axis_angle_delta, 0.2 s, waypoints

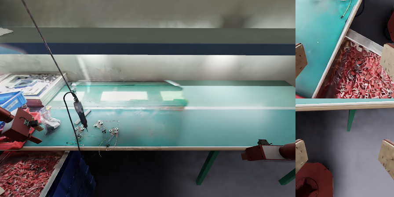R 419 -424 187, 41 -1 -91, -3 -100 0, 74. L 563 538 136, 15 -32 -93, -90 -44 0, 74. Base. Camera 124 1 708, 79 0 -61, 0 -100 0

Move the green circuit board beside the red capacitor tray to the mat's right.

right position: 0.0 0.0 0.0; rotation: 0.82 0.47 0.33 0.1
left position: 0.0 0.0 0.0; gripper: 7.3
base: 0.9 -0.3 0.0
